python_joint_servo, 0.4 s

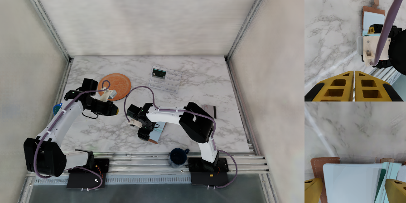R joints 61 114 77 -52 1 -8, 181 6 15, 2 -1 -100, 92 -38 2, 70. L joints -9 72 58 -59 36 3, 227 161 163, 11 -63 -77, -35 -75 56, 0. Camera -173 -10 954, 51 -1 -86, -1 -100 1
right.servo_j([1.073, 1.992, 1.342, -0.910, 0.020, -0.135])
right.gripper.move(0.070)
left.servo_j([-0.162, 1.263, 1.006, -1.024, 0.625, 0.045])
left.gripper.move(0.000)

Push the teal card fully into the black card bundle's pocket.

right.servo_j([1.074, 1.988, 1.340, -0.925, 0.028, -0.135])
right.gripper.move(0.069)
